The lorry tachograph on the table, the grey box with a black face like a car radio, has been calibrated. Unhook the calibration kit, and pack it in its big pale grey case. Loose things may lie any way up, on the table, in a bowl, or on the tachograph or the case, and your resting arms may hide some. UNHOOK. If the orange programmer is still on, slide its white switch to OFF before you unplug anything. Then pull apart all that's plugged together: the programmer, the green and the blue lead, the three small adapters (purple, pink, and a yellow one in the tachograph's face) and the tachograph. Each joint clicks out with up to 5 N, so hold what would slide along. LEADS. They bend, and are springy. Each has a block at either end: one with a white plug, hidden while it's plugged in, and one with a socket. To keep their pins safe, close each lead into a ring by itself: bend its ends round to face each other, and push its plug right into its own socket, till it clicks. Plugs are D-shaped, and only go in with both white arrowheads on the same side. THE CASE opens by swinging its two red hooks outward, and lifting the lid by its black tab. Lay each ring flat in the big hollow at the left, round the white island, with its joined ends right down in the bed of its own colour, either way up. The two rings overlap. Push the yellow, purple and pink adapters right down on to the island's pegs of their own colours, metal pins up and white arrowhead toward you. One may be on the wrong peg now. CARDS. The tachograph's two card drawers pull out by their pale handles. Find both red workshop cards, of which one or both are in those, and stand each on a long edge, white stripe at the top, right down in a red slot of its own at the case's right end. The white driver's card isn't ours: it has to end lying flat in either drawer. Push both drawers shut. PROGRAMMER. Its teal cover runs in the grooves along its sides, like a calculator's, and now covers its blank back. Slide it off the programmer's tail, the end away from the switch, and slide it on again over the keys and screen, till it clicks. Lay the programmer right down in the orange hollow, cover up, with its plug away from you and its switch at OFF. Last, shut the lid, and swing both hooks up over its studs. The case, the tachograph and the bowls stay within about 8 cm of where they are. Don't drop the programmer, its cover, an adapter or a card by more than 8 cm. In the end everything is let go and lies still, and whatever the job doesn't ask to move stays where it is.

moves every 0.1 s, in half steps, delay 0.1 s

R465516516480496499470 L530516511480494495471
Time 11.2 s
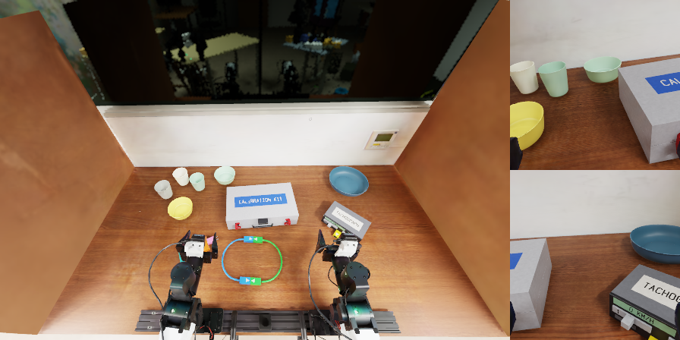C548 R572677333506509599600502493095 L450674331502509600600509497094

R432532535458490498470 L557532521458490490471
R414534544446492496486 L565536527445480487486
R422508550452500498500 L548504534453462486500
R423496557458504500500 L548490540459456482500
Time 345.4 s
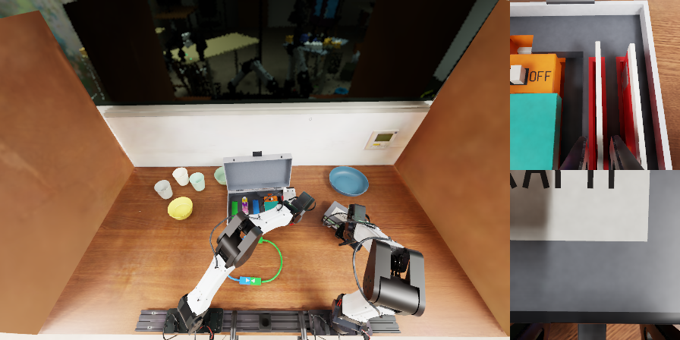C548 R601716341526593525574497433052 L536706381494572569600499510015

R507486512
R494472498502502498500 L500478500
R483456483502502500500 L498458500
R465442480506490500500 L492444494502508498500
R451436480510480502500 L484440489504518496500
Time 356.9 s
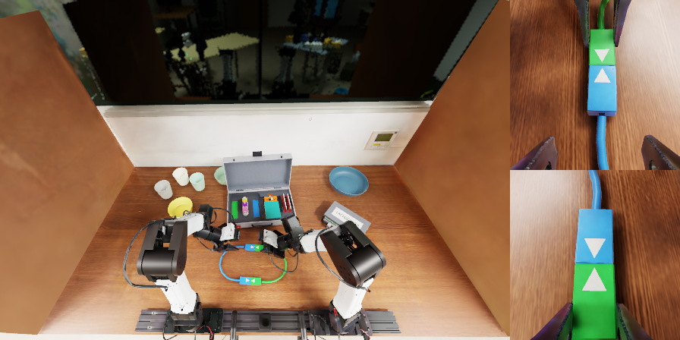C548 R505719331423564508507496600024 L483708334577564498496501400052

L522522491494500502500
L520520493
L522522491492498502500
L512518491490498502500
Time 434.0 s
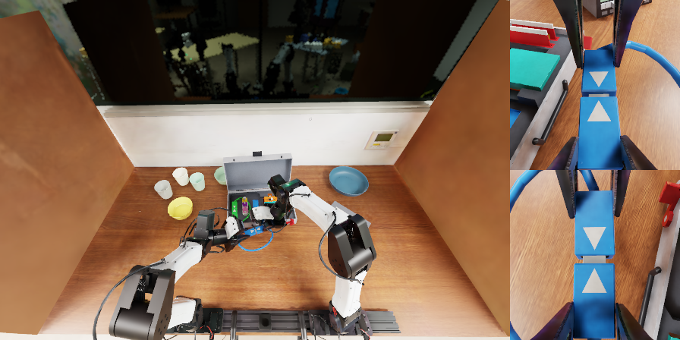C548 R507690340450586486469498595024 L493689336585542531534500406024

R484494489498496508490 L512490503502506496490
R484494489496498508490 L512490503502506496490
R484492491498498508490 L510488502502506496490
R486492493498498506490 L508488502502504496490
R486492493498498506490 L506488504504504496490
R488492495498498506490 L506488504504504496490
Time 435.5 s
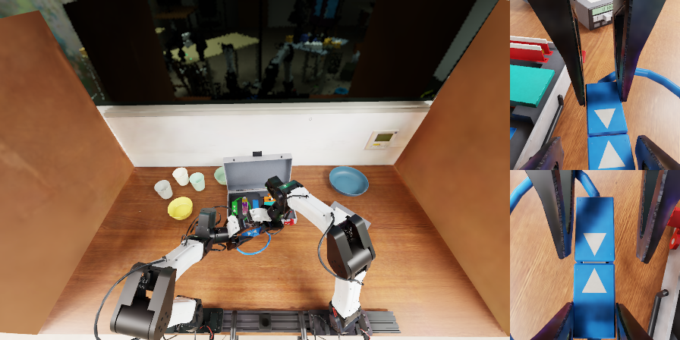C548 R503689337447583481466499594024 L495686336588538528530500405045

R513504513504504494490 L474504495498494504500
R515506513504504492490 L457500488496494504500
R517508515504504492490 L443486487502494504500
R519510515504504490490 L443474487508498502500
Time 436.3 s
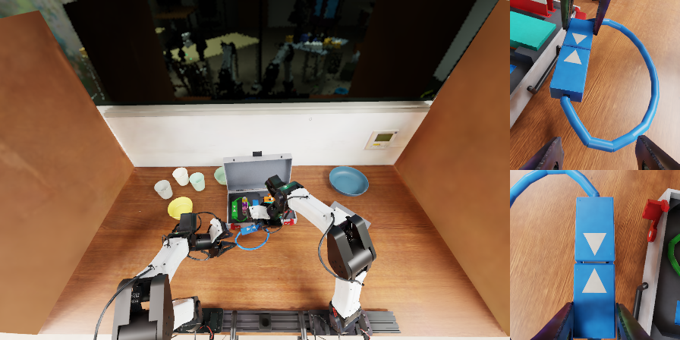C548 R502690342445583492477494597024 L478687330585545528537486408045

R508490542492584496490 L496484506528510501500
R508492542490586496490 L498490502514506499500
R506498542490588498490 L498492502508502498500
R504498540492588498490 L498492504
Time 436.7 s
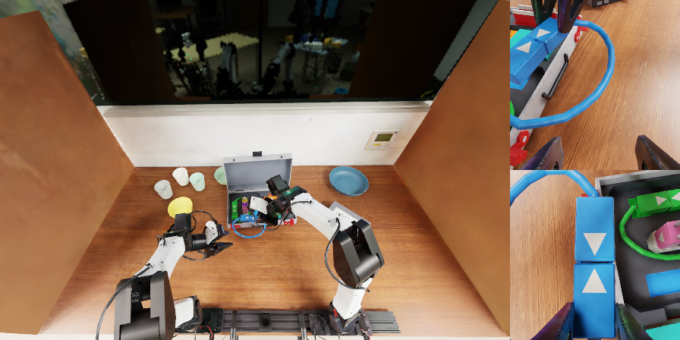C548 R501689351444582513515495599024 L476685330586542529533498406045

R506496542494590498490 L498494502
R508494548496592498490 L498496502
R510492550498594498490
R512490555500594498490
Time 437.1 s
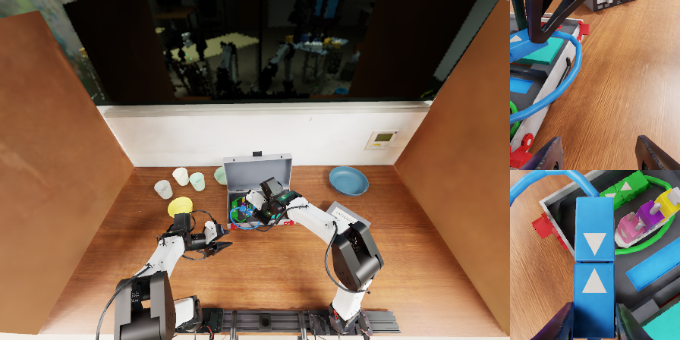C548 R498689357452582531552498585024 L476685330586541530533500406045

R511488561502594500490
R507486570506594500490
R505490574508596500490
R507494572508596498490
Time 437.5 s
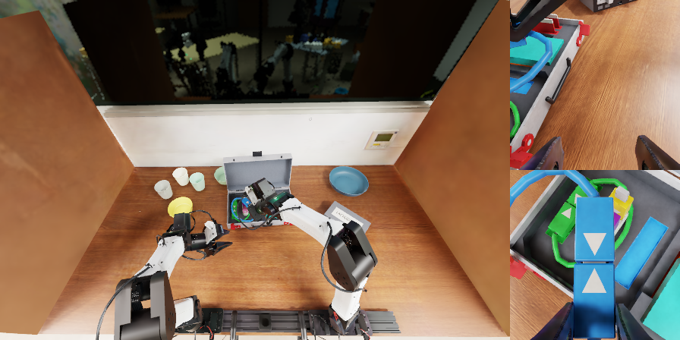C548 R496688363467583546581500559024 L476684330586541530533500406045

R511506567506592498490
R513514565510588498490
R518532551510566496490
R518548535512546495490
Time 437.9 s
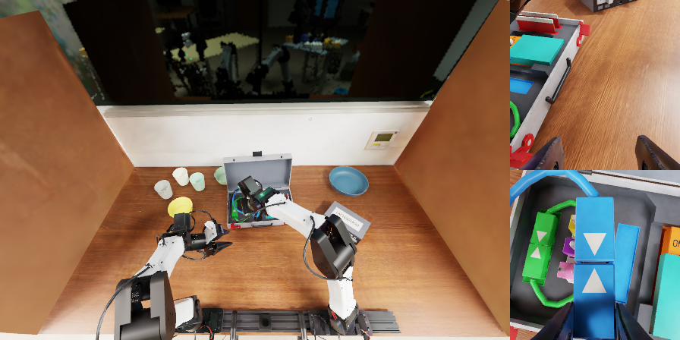C548 R494690371486583553597501524024 L476684330586541530533500406045

R519532525512530495490
R519520515510520490490
R522518507507514488490
R520516507507512488490
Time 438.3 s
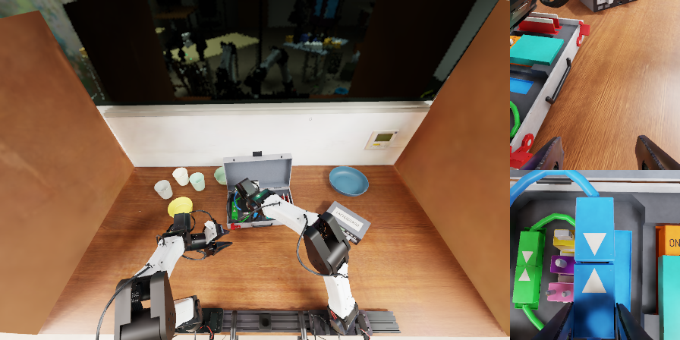C548 R494693374490582557599503513024 L476684330586541530533500406045

R520518507505510488490
R520516507505510488490
R518516507505508488490
R514510505504506490490
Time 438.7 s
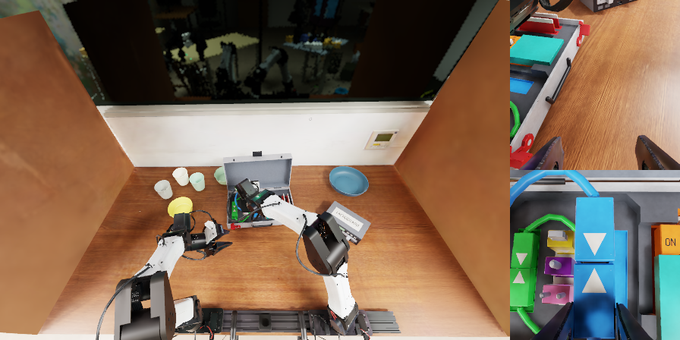C548 R495694374493582557599501510024 L476684330586541530533500406045

R510504504504504494490
R506498504
R502498502
hold
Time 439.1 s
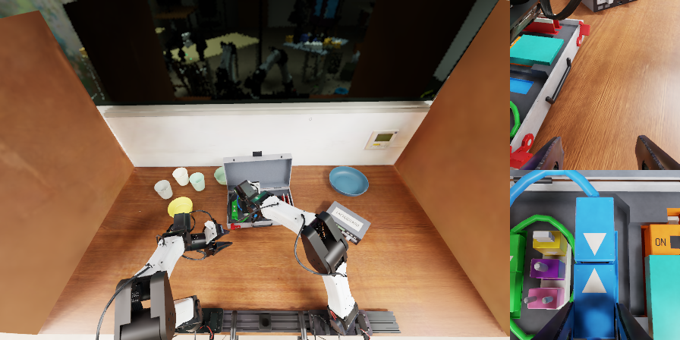C548 R497696375497581559600497508024 L476684330586541530533500406045

hold
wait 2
R498520498498500500490
R496540498
R496560496494500498490
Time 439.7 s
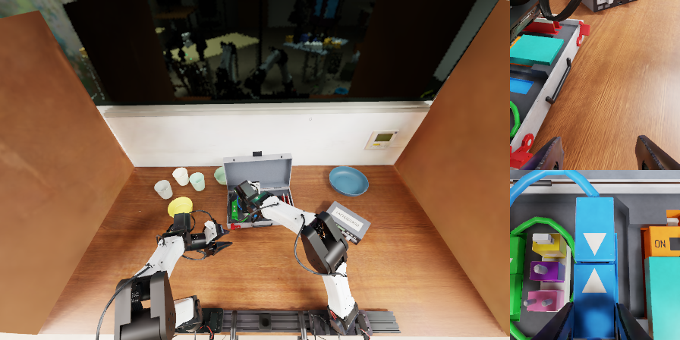C548 R497696375497580560600498508024 L476684330586541530533500406045

R498568494492500498490
R498548494494500498490
R498538496
R494530498496500502490
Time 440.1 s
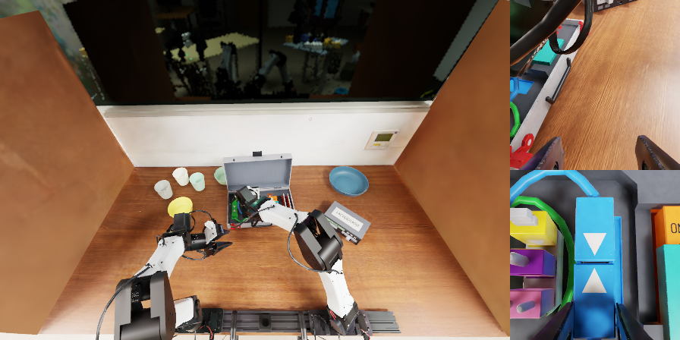C548 R497705375499582558600496507024 L476684330586541530533500406045

R496530498
R500532496
R502528496
R504522496
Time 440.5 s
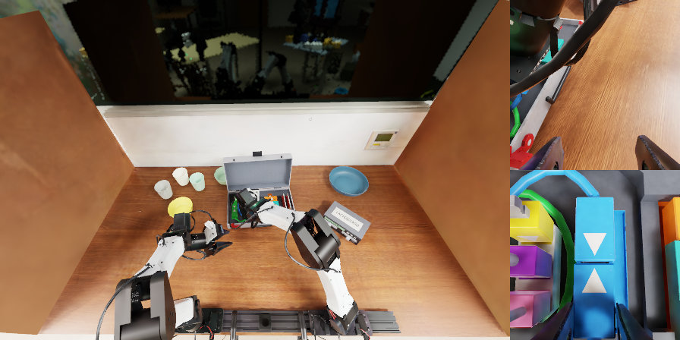C548 R497709375499582558600496507024 L476684330586541530533500406045

R510516498
R514512501
R518508501
R514502501
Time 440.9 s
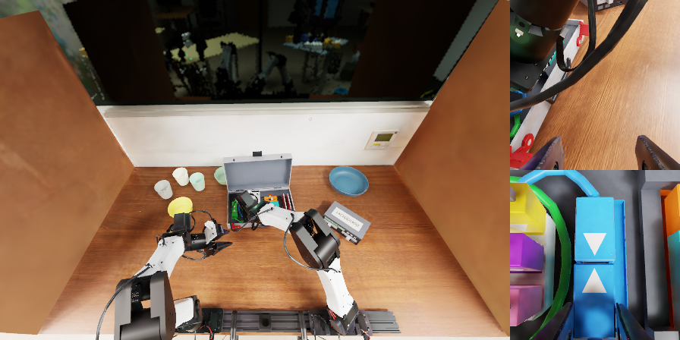C548 R497712374499582557600496507024 L476684330586541530533500406045

R512496503
R510490506
R508488508
R506488508
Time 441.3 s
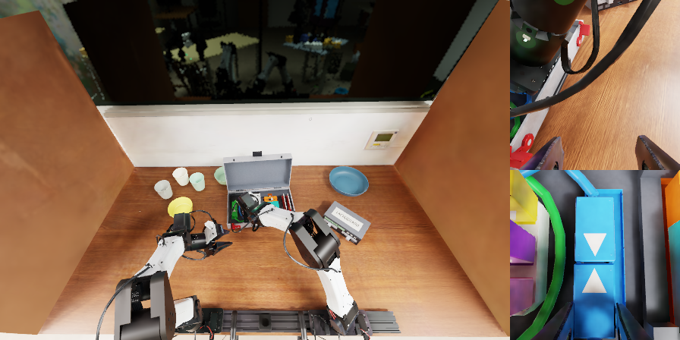C548 R498714373499583556600496507024 L476684330586541530533500406045

R506488508
R506486508
R506486506
R502486504
R500486502
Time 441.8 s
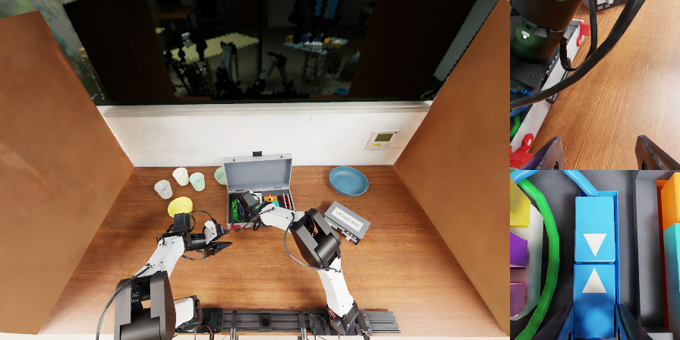C548 R499714374499583555600496508024 L476684330586541530533500406045

R498486502
R498486502
R498486502
R500488502
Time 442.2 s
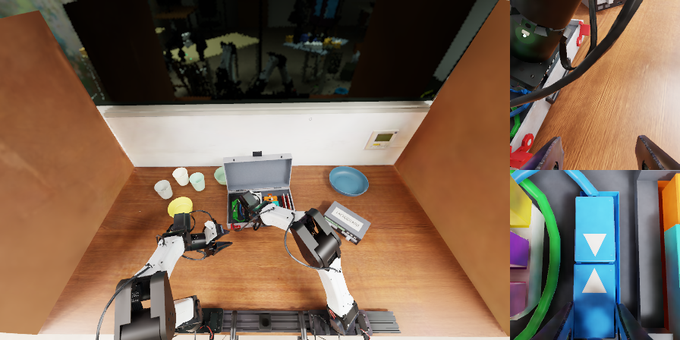C548 R499713374498583555600497508024 L476684330586541530533500406045

R500492502
hold
hold
hold
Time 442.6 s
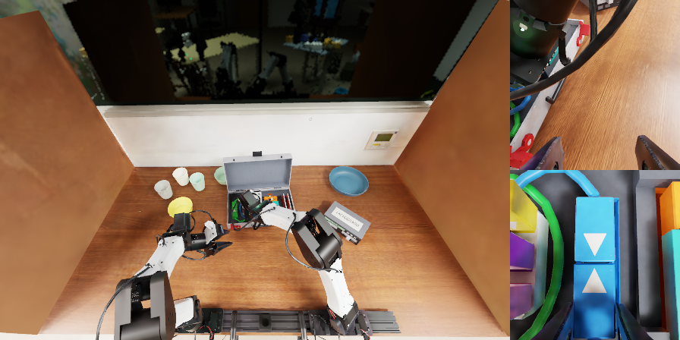C548 R499712374498583556600497508024 L476684330586541530533500406045

hold
R504504502
R508506502
R506510502
R504514500
R500518500
R500524498
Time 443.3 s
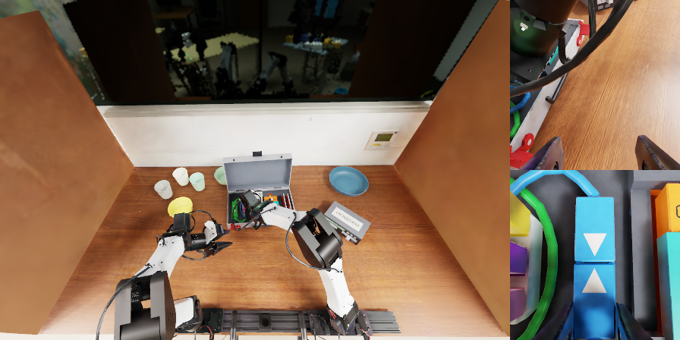C548 R500712375498582557600498508024 L476684330586541530533500406045

R500528498
R502534496
R502536496
R504536494496500496490
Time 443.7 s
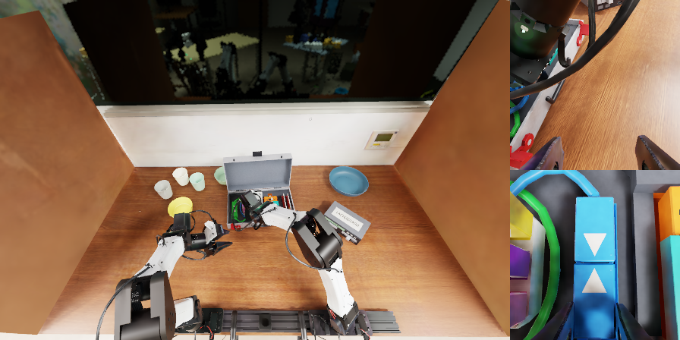C548 R499713375496581558600499508024 L476684330586541530533500406045

R504534494494500496490
R504532494494500494490
R502532494494500496490
R502532494494500496490
R504532494494500496490
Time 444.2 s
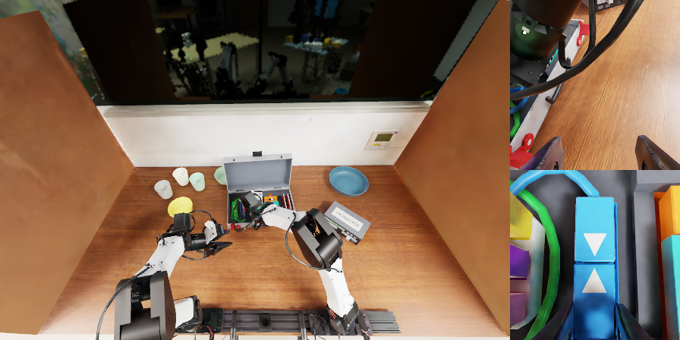C548 R499713375496581558600499508024 L476684330586541530533500406045

R504528494496500496490
R502522496
R502512496
R500510498
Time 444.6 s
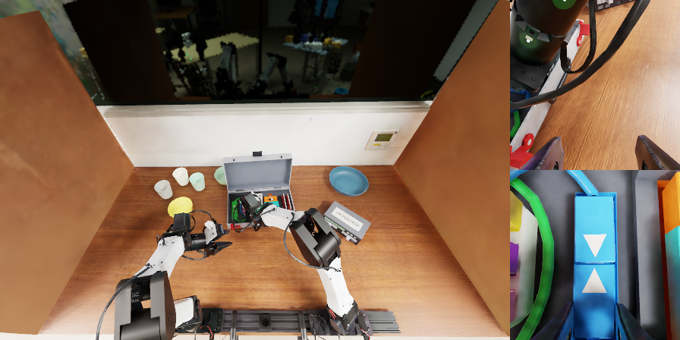C548 R499715375497582557600498508024 L476684330586541530533500406045

R500510498
R500504498500498498514
R498496498500498500508
R498496498500500500506
hold
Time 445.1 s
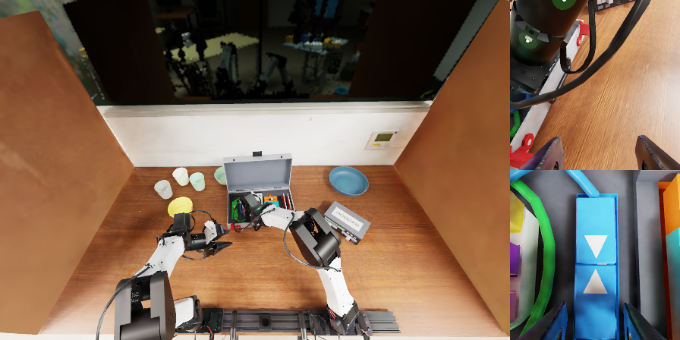C548 R499715375497582557600498508033 L476684330586541530533500406045

hold
hold
hold
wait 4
R500496502
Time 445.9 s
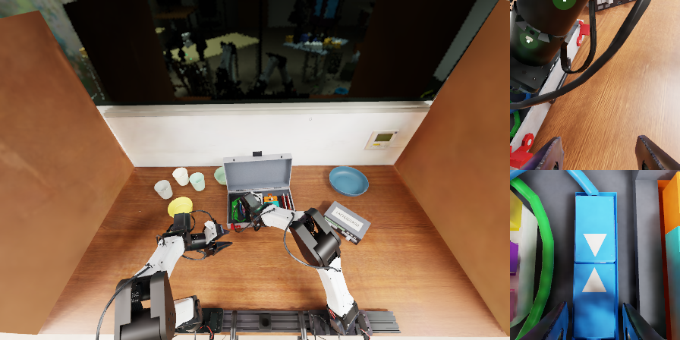C548 R500716375497582557600498508032 L476684330586541530533500406045

R500496502
R500496502
R500496502
R500496502
R498496500
R498496500
R500496502
R500496502
hold
hold
hold
R500496502
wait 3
R498468500 L496502504496486502521
R496442500 L492502508494472506521
R496416502 L488510503486460505509
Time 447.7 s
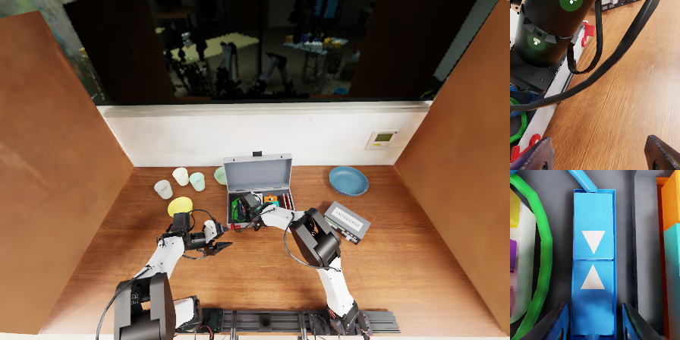C548 R500715374499583555600496508032 L475683332585541534536504407061

R496394510508502506500 L490526494472454503500
R493380520514502509500 L488536495466450500500
R495380526516502509500 L488538497466450500500
R498388536522500507500 L488538499468452501500
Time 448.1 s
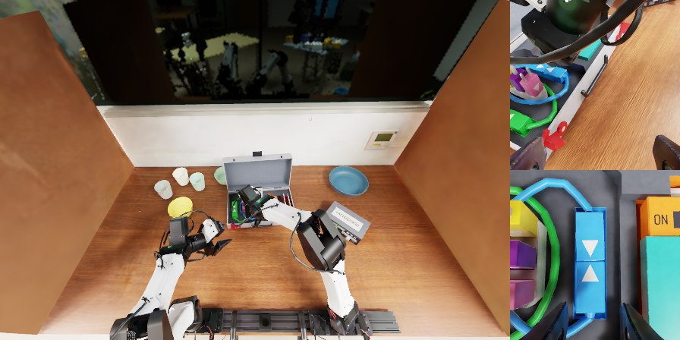C548 R500703374500584555600496508032 L473681334574544551555505417065

R500394544526500505500 L486538499472456501500
R506402548526498503500 L486536499476460503500
R510400554528498501500 L486536499478462503500
R513396559532498501500 L486536501482462503500
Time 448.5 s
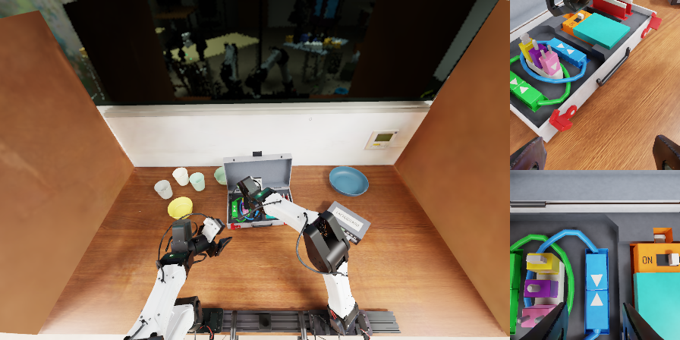C548 R499691380498578562600497507032 L471682335562550561570499429065

R511390561534498504500 L484536501482462505500
R511388559534498502500 L484536501482462505500
R513386559534498502500 L482534503484462505500
R513386557534498502500 L480536503484462505500
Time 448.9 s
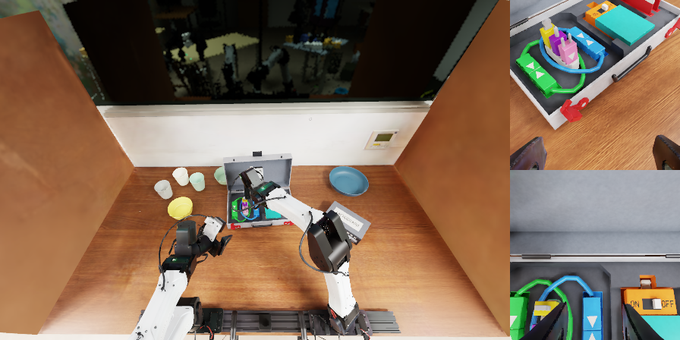C548 R500679389497568573600498507032 L470683337551554567581497441065

R514388555534498502500 L480536503484460505500
R514390555534500500500 L478534501486460507500
R514394553532500499500 L478532501486460507500
R512422539522498499500 L478530501490468506500
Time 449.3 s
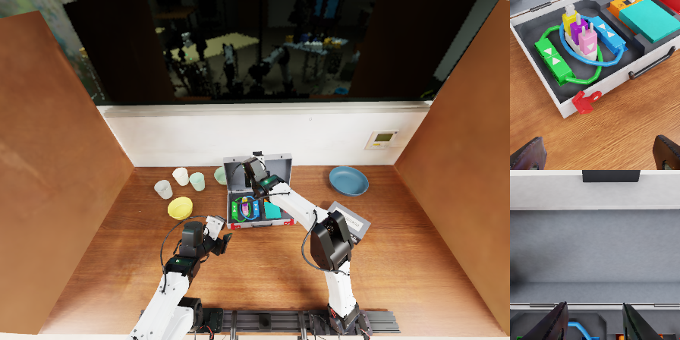C548 R501665398495556583600499507032 L469684338539558572589496455065

R510446541518498497500 L478528501490468506500
R508464544516498497500 L480526501490470508500
R504466550516498497500 L482524501490470508500
R504486546510498494500 L480522503490472508500
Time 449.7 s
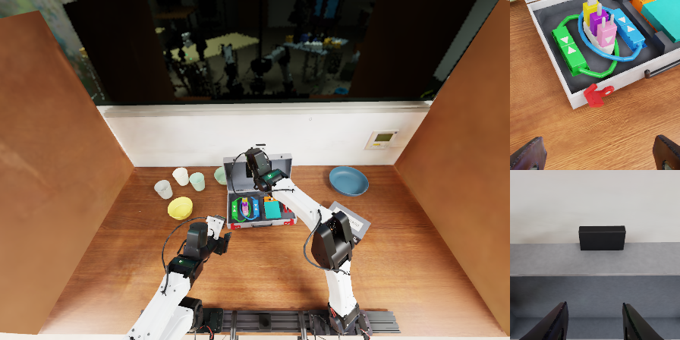C548 R502653403494546589600500506032 L468686338528562574594496467065

R500512542504498494500 L482514505494472506500
R496522538 L484508507496476506500
R496522534 L486502509498478506500
R497520532 L488500509498480506500
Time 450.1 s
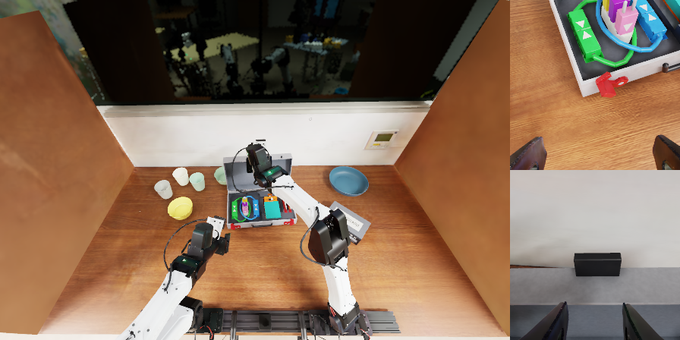C548 R502652408495543590600498506032 L466689338519566573597497477065

R497518530 L490498510500480504500
R495520530 L490496508500482504500
R493522528 L492498508500482504500
R493522524 L494496508500488504500
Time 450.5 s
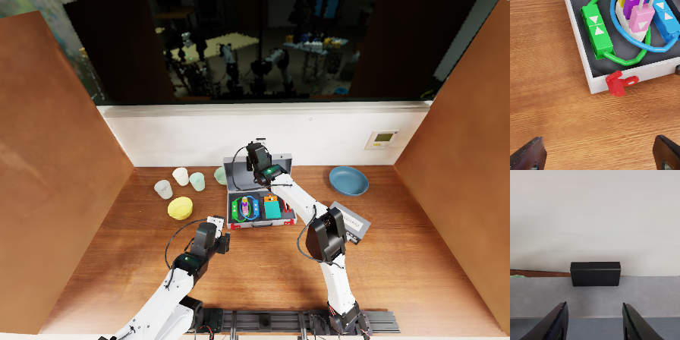C548 R502652411496542590600498505032 L465690339513567573599498485065

R495520518 L494496508500492504500
R495518514 L496496506502494504500
R495516514 L498496506502496504500
R495516514 L498496504
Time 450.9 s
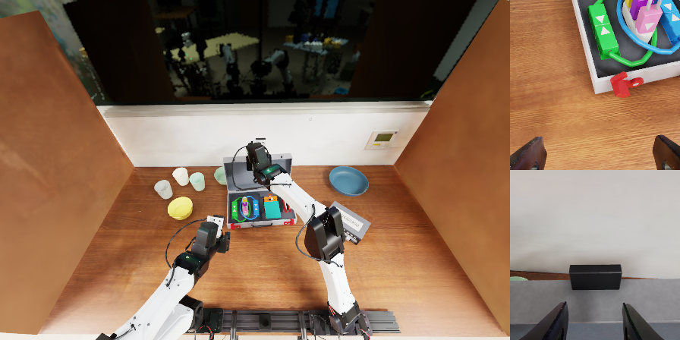C548 R502653412496542590600498505032 L465690339510568573599498488065

R493516512 L498496504
R496516510 L498496504
R496510506
R496502504
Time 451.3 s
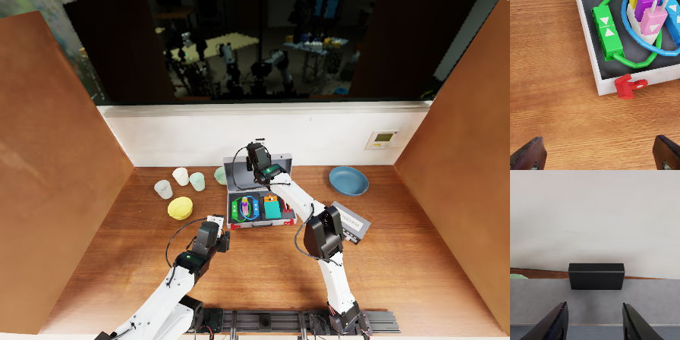C548 R502655413495544590600497507032 L464689340508567573599500489065

R498496502
R500496502
hold
hold
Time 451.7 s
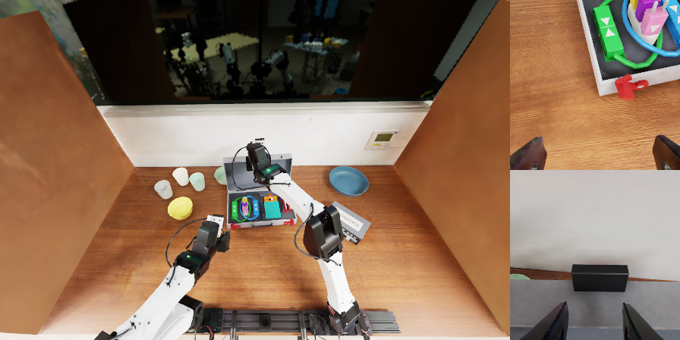C548 R502655413494543590600497507032 L464689340508567573599500490065

hold
R500500500500502500540
R500500500500502500540
R500502500500502500523
R502502498500500500505
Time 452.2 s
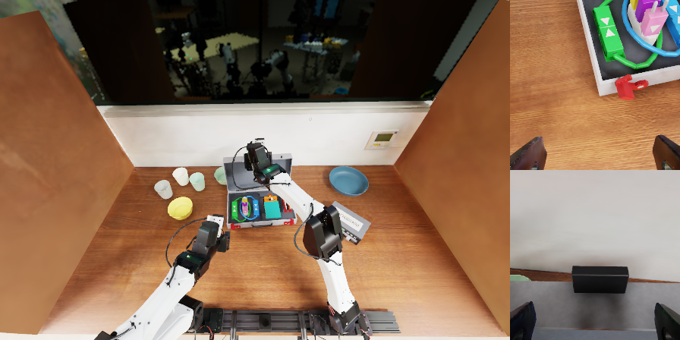C548 R501655414494543590600497507072 L464689340508567573599500490065

hold
hold
R502504498
R502504498
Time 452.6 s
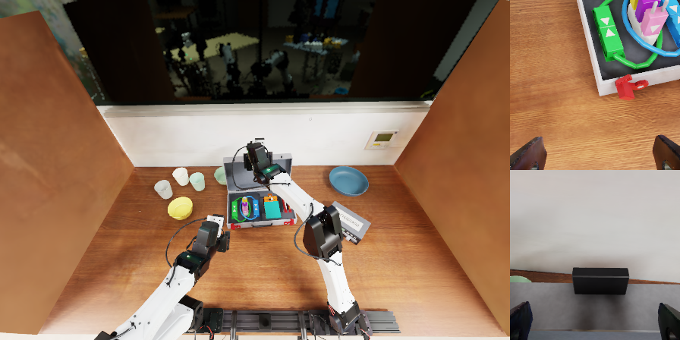C548 R501654414494543590600498507075 L464689340508567573599500490065

R502504498
R502504498
R502504498
R502504498
R501510514
R503512528
R502516536
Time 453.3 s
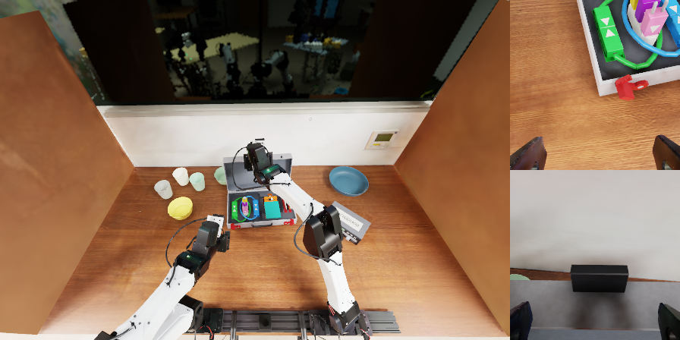C548 R502656414495543590600497507075 L464689340508567574599500490065

R497512530
R491504524
R489494522
R489492522
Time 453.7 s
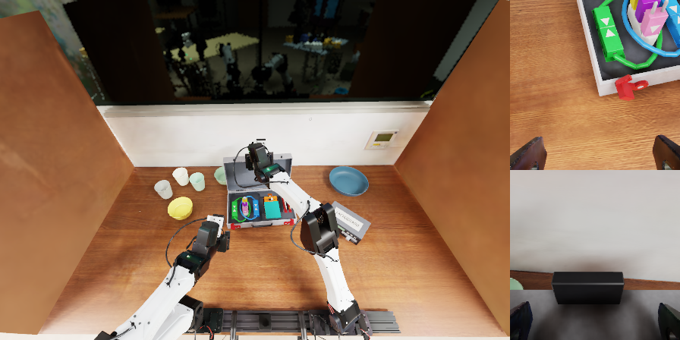C548 R503659419496544590600497506075 L464689340508567574599500490065

R491498522
R493504522
R491506520
R491506518
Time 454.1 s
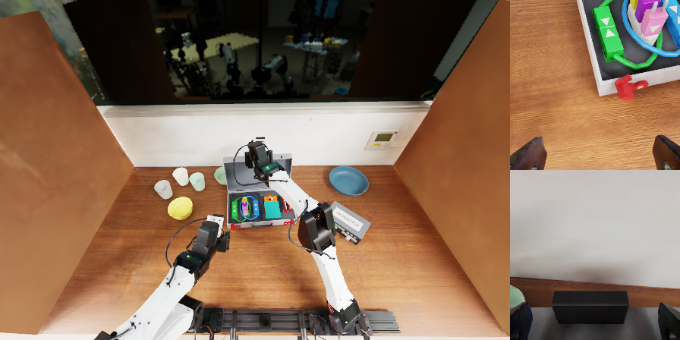C548 R502659422496543590600498506075 L464689340508567574599500490065

R493502514
R494498508
R494494506
R494494504
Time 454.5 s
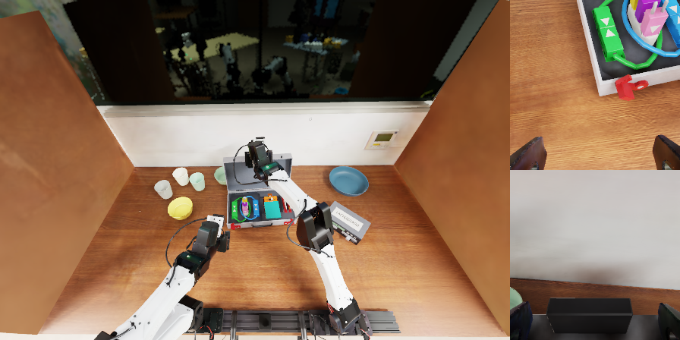C548 R502660423496543590600497506075 L464689340508567574599500490065

R494494504
R494498504
R494498504
R496500502
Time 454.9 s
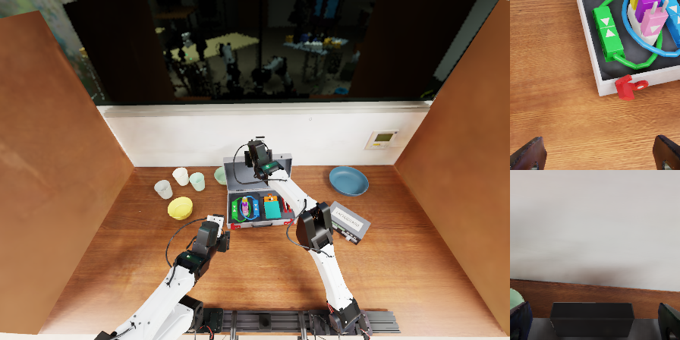C548 R502660423495543590600498507075 L464689340508567574599500490065

hold
hold
hold
hold
R500500500500502500464
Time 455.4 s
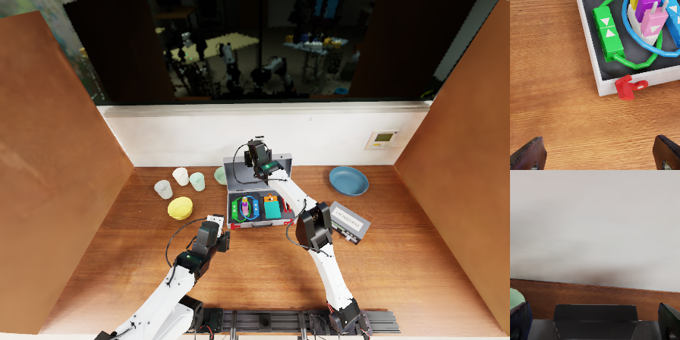C548 R501660424494543590600498507075 L464689340508567574599500490065

R500502500500502500464
R500500500500502500483
hold
hold
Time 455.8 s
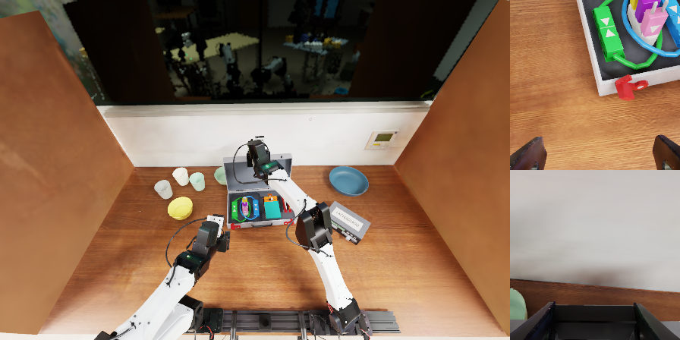C548 R502660424495543590600498507044 L464689340508567574599500490065

hold
R500500500500500500506
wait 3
R501496476
R502492452
R507492426500502498500
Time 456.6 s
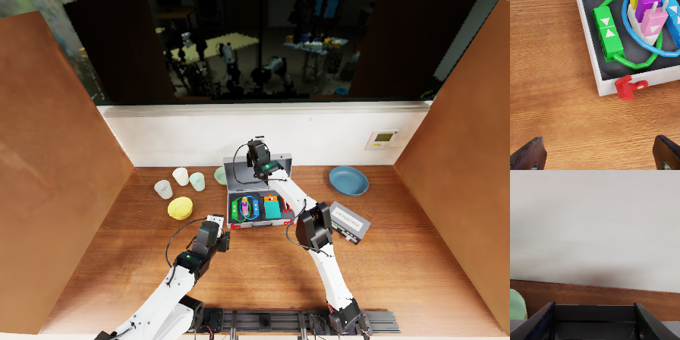C548 R502660423495542591600498507044 L464689340508567574599500490065

R514490407
R515496395496502498500
R515502393
R512506406
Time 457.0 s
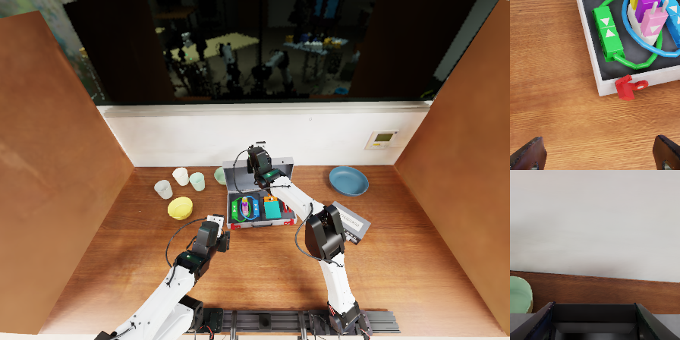C548 R503658412495540592600498507044 L464689340508567574599500490065

R512514406498502498500
R512522404
R512522408
R512532408
